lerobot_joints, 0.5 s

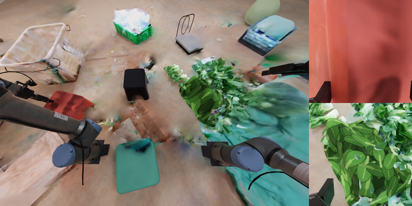R joints -72 -54 -112 -76 81 15, 376 -552 615, 50 -1 -86, -1 -100 1, 87. L joints -26 -113 -96 -79 85 73, 368 889 274, -5 -32 -95, -15 -93 33, 88. Camera 74 0 938, 41 1 -91, 1 -100 -1
{"right_j1.pos": -72.5, "right_j2.pos": -53.6, "right_j3.pos": -111.5, "right_j4.pos": -76.0, "right_j5.pos": 81.0, "right_j6.pos": 15.2, "right_grip.pos": 99, "left_j1.pos": -26.2, "left_j2.pos": -112.7, "left_j3.pos": -95.9, "left_j4.pos": -79.3, "left_j5.pos": 84.6, "left_j6.pos": 73.4, "left_grip.pos": 100}

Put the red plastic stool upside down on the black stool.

{"right_j1.pos": -72.5, "right_j2.pos": -53.6, "right_j3.pos": -111.5, "right_j4.pos": -76.0, "right_j5.pos": 81.0, "right_j6.pos": 15.2, "right_grip.pos": 100, "left_j1.pos": -28.4, "left_j2.pos": -104.4, "left_j3.pos": -106.5, "left_j4.pos": -68.4, "left_j5.pos": 86.9, "left_j6.pos": 70.5, "left_grip.pos": 100}
